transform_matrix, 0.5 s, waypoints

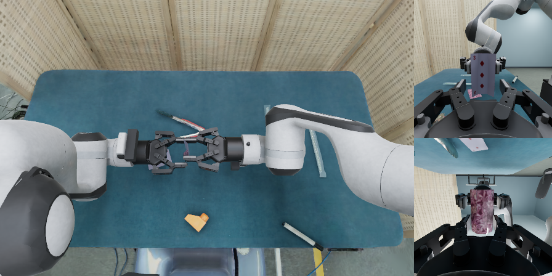R 478 58 185, -7 100 0, -100 -7 0, 44. L 477 76 152, 7 -100 -1, -100 -7 0, 66. Camera 248 2 856, 37 1 -93, 6 -100 2
right matrix: 0.003 -0.998 -0.068 0.478 -0.001 -0.068 0.998 0.058 -1.000 -0.003 -0.001 0.185; gripper: 0.044
left matrix: 0.001 -0.998 0.067 0.477 -0.007 -0.067 -0.998 0.076 1.000 0.001 -0.007 0.152; gripper: 0.066

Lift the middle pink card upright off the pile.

right matrix: 0.001 -0.998 -0.068 0.478 -0.002 -0.068 0.998 0.058 -1.000 -0.001 -0.002 0.186
left matrix: 0.001 -0.998 0.067 0.477 -0.007 -0.067 -0.998 0.076 1.000 0.000 -0.007 0.152; gripper: 0.049
